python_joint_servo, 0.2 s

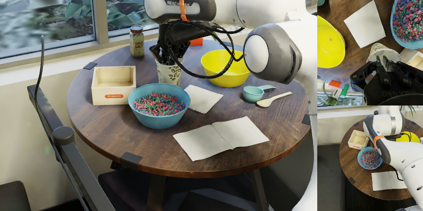R joints -2 34 13 -72 -8 111 -3, 745 92 84, 9 2 -100, -22 98 0, 17. Camera -415 506 759, 79 -26 -55, -31 -95 0
arm.servo_j([-0.034, 0.592, 0.221, -1.250, -0.135, 1.941, -0.051])
arm.gripper.move(0.017)

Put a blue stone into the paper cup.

arm.servo_j([-0.037, 0.580, 0.222, -1.261, -0.132, 1.940, -0.052])
arm.gripper.move(0.016)
